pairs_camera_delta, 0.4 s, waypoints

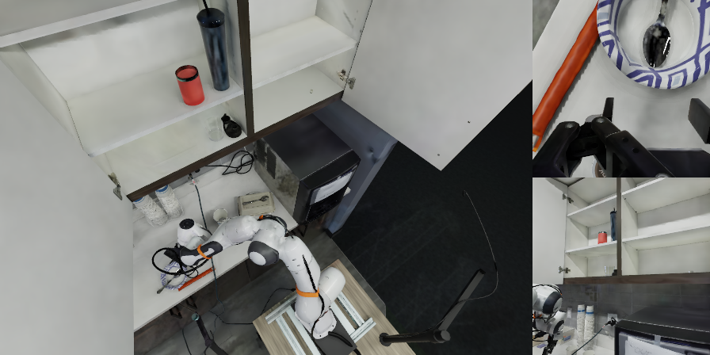R -449 466 1429, -21 72 66, -87 -45 21, 70. Camera 1530, 0 -56 -83

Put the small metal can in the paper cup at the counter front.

position x=+49 y=-38 z=+9 rotation rx=+11.8 ry=+5.7 rz=-9.1 grip=-1
